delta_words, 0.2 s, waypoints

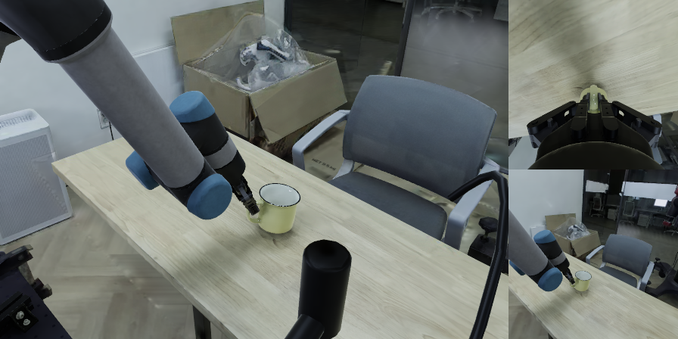R -8 604 799, 39 91 15, -37 0 93, 15. Camera 689, 0 54 84, 100 0 0

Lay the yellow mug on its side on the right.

R right 3 up 17 away 2 tipnear 2 cw 5 tipleft 6 close 15
